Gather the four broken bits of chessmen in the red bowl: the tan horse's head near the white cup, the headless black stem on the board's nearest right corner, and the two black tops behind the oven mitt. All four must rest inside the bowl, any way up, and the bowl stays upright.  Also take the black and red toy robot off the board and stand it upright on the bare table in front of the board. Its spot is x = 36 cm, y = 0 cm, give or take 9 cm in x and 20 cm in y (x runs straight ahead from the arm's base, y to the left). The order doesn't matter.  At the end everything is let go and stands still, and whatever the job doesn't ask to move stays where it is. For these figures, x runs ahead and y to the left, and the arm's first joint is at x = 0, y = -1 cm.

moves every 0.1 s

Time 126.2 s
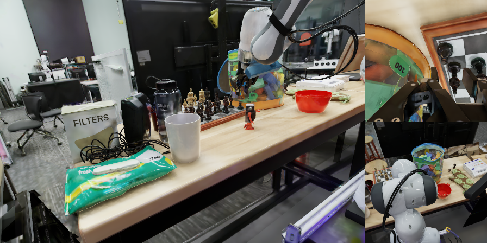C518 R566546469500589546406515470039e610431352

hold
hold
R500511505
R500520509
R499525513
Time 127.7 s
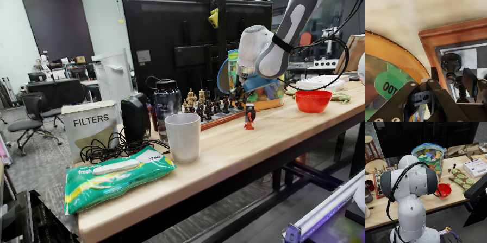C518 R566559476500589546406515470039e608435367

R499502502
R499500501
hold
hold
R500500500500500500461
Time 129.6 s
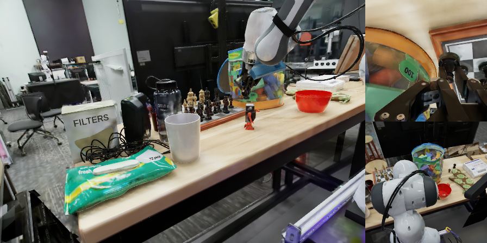C518 R572545468499589546406515470019e611431350

R531485487493495503490
R529493492493495503490
R529495494493495504490
R531496494494494504490
R532499495494494504490
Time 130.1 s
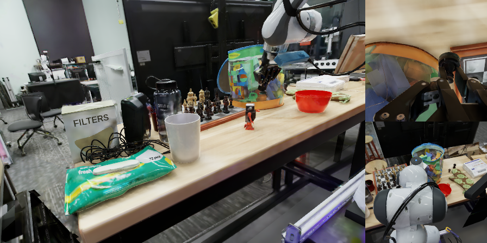C518 R588541464490593535408505460019e619430341

R532499496495496503490
R531498496496497502490
R532497497497497502490
R532498497
R533499497
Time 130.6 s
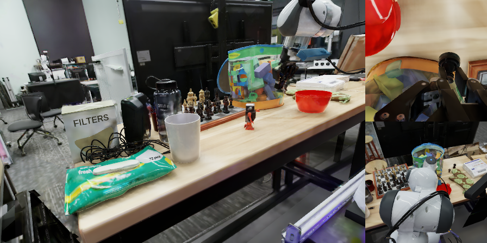C518 R606541462486595529410500457019e624430338

R532499496
R533499495
R534498496
R534498497
R534500497
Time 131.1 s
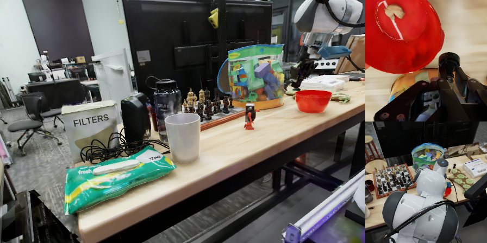C518 R623540460485594529410500457019e627431335

R534502498
R534503498
R528513502
R522522506
R519526509
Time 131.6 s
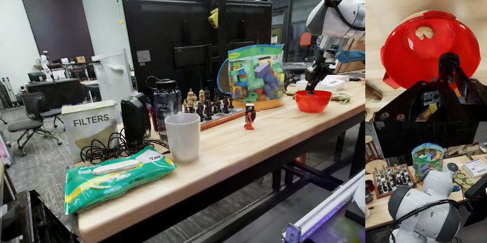C518 R638547460486595529410500457019e629431339

R511513507
R503510505
R499512505
R499517506
R500513507
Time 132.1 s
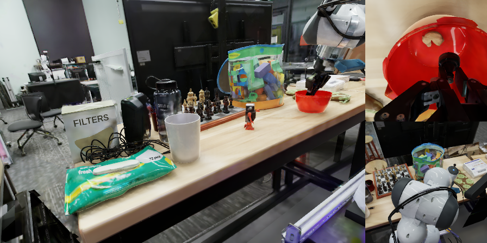C518 R639554462486595529410500456019e627431347

R500508506
R501507504
R501507504
R500507504
R501507504
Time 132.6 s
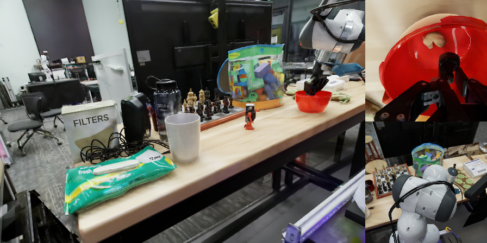C518 R639558463485595529410499456019e625431352

R501506504
R500503503
R500500502
hold
hold
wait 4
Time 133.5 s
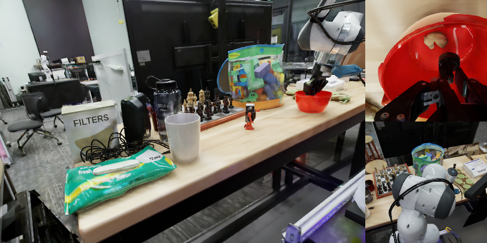C518 R639559464485595529410500456019e625431353

R501500500500500499537
R501500500500500500537
R503484496500500500536
R505468492500500500527
R511456501500500501517
